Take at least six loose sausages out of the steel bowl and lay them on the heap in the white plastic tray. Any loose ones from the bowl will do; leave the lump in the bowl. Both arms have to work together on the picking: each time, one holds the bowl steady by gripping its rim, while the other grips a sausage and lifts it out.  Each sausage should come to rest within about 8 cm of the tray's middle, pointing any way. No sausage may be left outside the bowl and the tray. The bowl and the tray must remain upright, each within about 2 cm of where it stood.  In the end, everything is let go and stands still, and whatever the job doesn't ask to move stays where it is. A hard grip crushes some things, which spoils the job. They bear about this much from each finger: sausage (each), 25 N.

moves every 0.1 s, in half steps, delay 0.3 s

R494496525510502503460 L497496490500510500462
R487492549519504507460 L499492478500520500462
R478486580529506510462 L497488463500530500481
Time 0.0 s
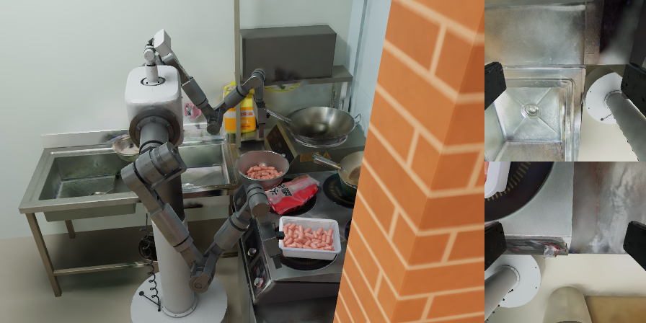C535 R527809535525597504517500401094e465793511 L518802748503600501515500401094e461777746

R472480607538508514478 L495484453500540500500
R470478619542508514491 L494484445500546500500
R468478621544508515500e484506570 L495484441500550500500
R468480623542510514500e472508569 L493486438500552500500
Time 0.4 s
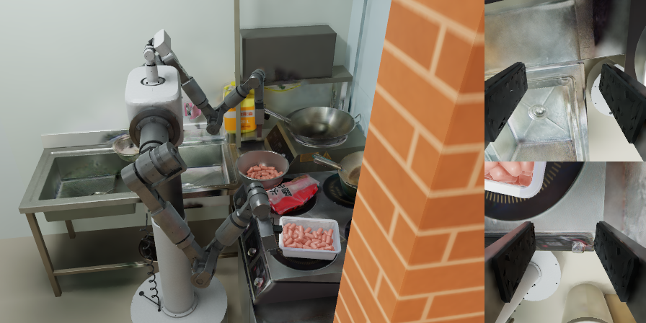C535 R523807548520596519512517402043e466793519 L517801742502600501497501400057e462776746

R468482621539510512500 L493488438500552500500e513488506
R466484622537512509500 L493492438500550500500e513486510
R466486620533514509500 L494496443502550500500
R466490620529514508500 L495500441500550500500
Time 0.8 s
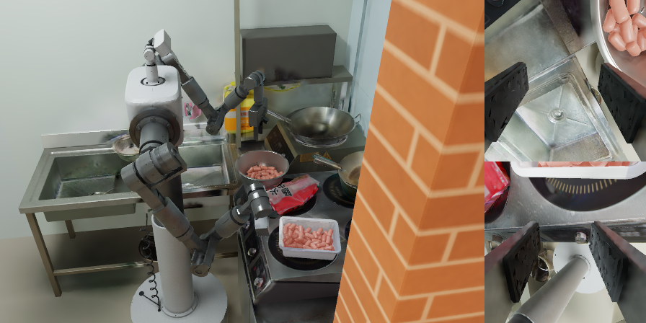C535 R518801573514587547502547412038e462794536 L515798730501600500460500408056e465775744

R466492620525516506500e413504558 L493502440500550502500
R464496620522518503500e398504546 L494504445500546500500e515484508
R464500618518520503500 L497504451500540500500e514484514
R462504620514522502500 L497502467500528500500
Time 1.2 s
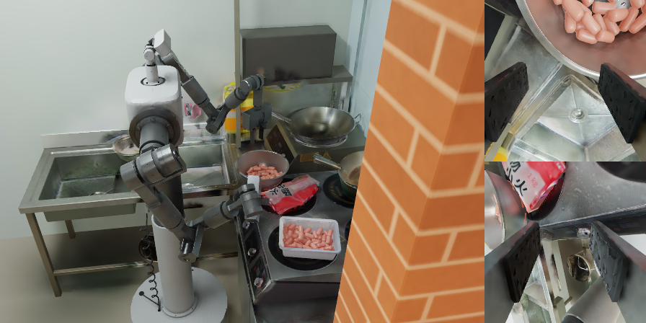C535 R511798599516575565490566426038e447795554 L513797717500600500429500430056e467773744

R462506620510522499500e384490530 L498500475500518500500
R463508616508524499500e395490511 L500500488500510500500
R463510616507524497500 L501500496e503490519
R467514614506522499500 Le503490523
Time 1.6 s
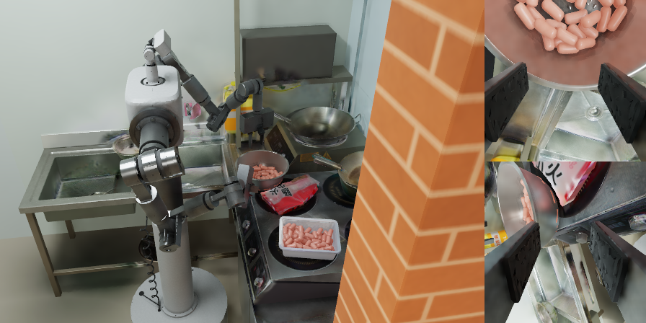C535 R504798624526566570479575437038e424793566 L512798709499600501414500450056e470770745

R474518607506518499500e444482512
R493522576504510499500e496508485
R506528543
R507516519
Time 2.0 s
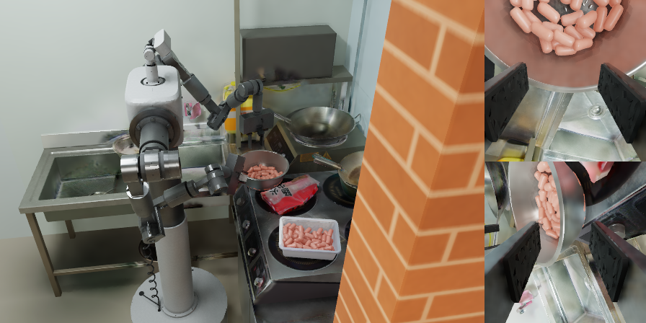C535 R498800648539562568469578446038e404789571 L512798708499600501412499452056e471768747

R501506506e511506492 Le502492514
Re509508491 Le502494512
hold
hold
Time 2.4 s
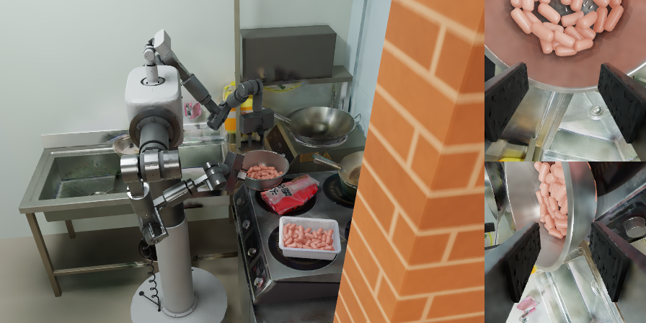C535 R498804657541561567468579447038e403790570 L512798707499600501412499452056e471768747

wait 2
R508518511 L507506495504488499495
R519536523500502502500 L513512492508476497495
R523536526e546522474 L518520486513462494492
R519530523e558528464 L523524483517452492492
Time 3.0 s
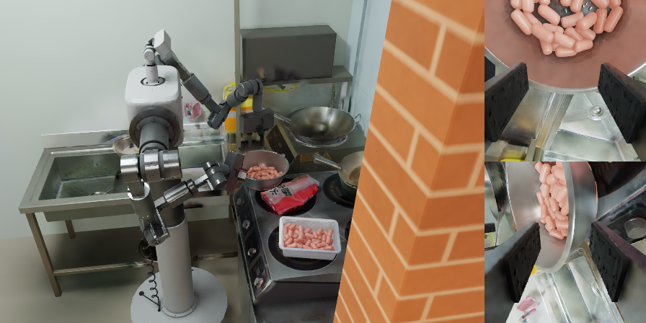C535 R499805657541561567468579447038e406791568 L512798707499600501413500451054e471768747

R518524517 L523526479519452495492e513498451
R514516516 L525526479519452495492e515494452
R506510511500500500495e536514477 L525526481519452495492
R501502504500500500495e541518466 L525524479519452493492
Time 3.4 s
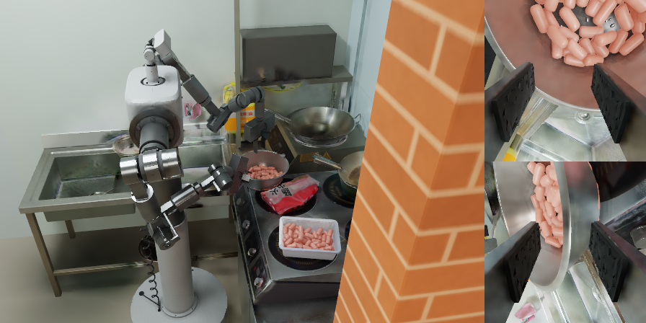C535 R503811662542562567468579447038e413794565 L517803705502599512432510427043e473769739

R502502498500500498492 L523534483517452492492
R502502498500500500492 L522542487517454494493
R500500500500500500492e527508480 L512548502510474497500
R500500500500500500492e534512475 L503550510502494500500
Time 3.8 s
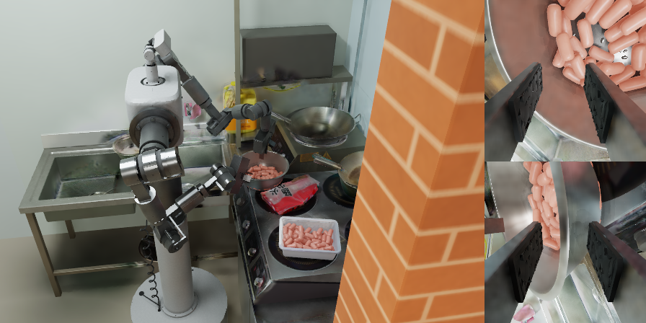C535 R504813664542562567467579448032e419796561 L522809701499596527464525410031e475768728

R502502498498498498492 L498538514
R500500500500500500492 L497526508
R500500500500500502492 L499512504
R500500500500500500493e523506483
